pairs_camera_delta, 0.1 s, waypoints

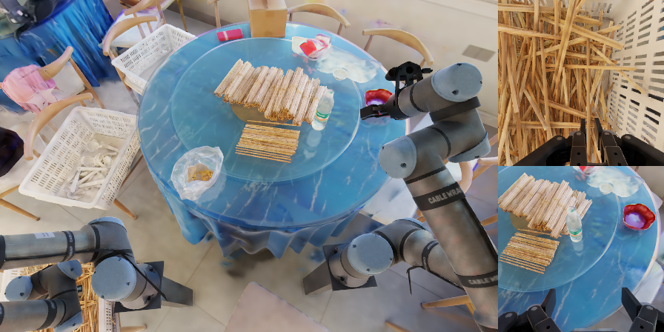R 397 -155 826, -4 3 100, 100 -6 5, 88. L -715 538 1100, 2 50 87, 94 -31 16, 16. Camera 1063, -2 -50 -87

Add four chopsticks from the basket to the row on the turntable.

L: position x=+2 y=+8 z=+13 rotation rx=+0.0 ry=-0.1 rz=+0.0 grip=+1
